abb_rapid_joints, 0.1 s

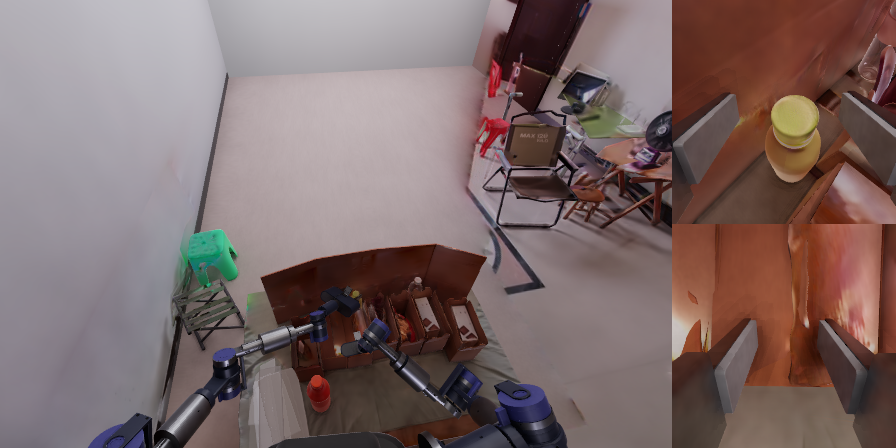R joints 124 -85 -120 -90 8 101 38, 438 -125 155, 35 1 -94, 12 -99 4, 37. L joints 33 94 -9 -45 -13 29 -57, 671 -133 208, 61 -55 -57, -67 -74 0, 63. Camera -60 -16 1464, 69 -4 -73, -8 -100 -2
T_ROB_R: MoveAbsJ [123.7,-85.2,-120.2,-90.5,8.0,101.3,38.4], vmax, fine, tool0;
T_ROB_R: g_MoveTo 37.1;
T_ROB_L: MoveAbsJ [33.4,94.4,-9.1,-45.1,-13.1,28.5,-56.9], vmax, fine, tool0;
T_ROB_L: g_MoveTo 62.8;

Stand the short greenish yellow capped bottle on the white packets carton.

T_ROB_R: g_MoveTo 35.8;
T_ROB_L: MoveAbsJ [33.6,96.6,-8.4,-40.2,-13.1,25.7,-57.3], vmax, fine, tool0;
T_ROB_L: g_MoveTo 60.2;
